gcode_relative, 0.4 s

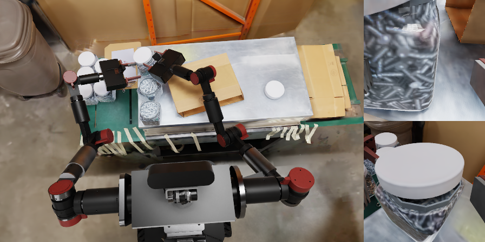R 606 100 308, 62 63 -48, 73 -68 5, 69. L 596 184 232, 27 -93 -25, -96 -28 0, 67. Camera -6 -3 1303, 29 -2 -96, -7 -100 0

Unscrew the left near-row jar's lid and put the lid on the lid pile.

T1 G91 G1 X-2.5 Y8.4 Z-15.6 A-7.1 B0.7 C-8.8 S70.0
T2 G91 G1 X0.0 Y0.0 Z0.0 A0.0 B0.0 C0.0 S66.5
